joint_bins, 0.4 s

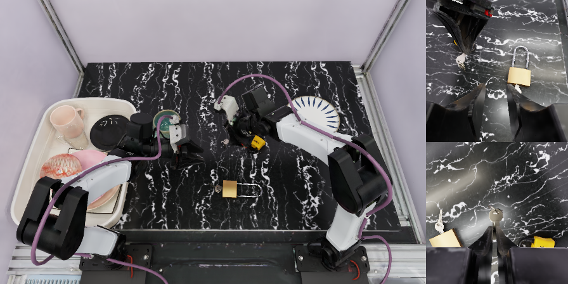R joints 32 103 72 -22 -23 -22, 339 -28 109, 27 62 -73, 89 -45 -6, 4. L joints -20 79 36 16 60 25, 262 67 158, 13 -96 -24, -99 -13 -2, 30. Camera -176 11 962, 51 2 -86, 1 -100 -2

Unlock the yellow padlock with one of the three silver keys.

120 115 116 106 78 80 0 128 128 128 128 128 128 88
